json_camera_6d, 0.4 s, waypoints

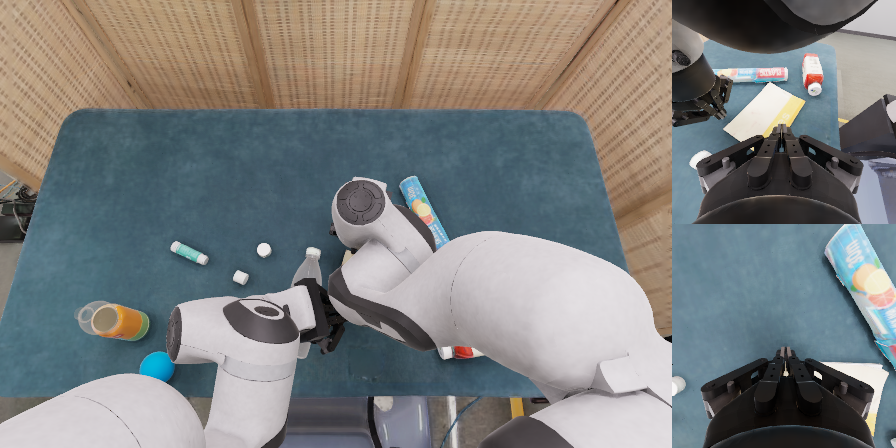R 52 37 860, 5 21 98, 97 22 -10, 1. L 18 172 732, 69 9 71, 26 89 -37, 1. Camera 857, 0 -36 -93
{"right": {"position": [0.052, 0.037, 0.860], "rotation": [0.237, -0.953, 0.188, 0.970, 0.221, -0.100], "gripper": 0.001}, "left": {"position": [0.018, 0.172, 0.732], "rotation": [0.669, -0.448, -0.593, 0.264, 0.889, -0.374], "gripper": 0.001}}

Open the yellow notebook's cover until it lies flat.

{"right": {"position": [0.095, 0.055, 0.837], "rotation": [0.223, -0.954, 0.203, 0.974, 0.210, -0.083], "gripper": 0.000}, "left": {"position": [0.054, 0.210, 0.736], "rotation": [0.669, -0.483, -0.565, 0.342, 0.875, -0.342], "gripper": 0.000}}
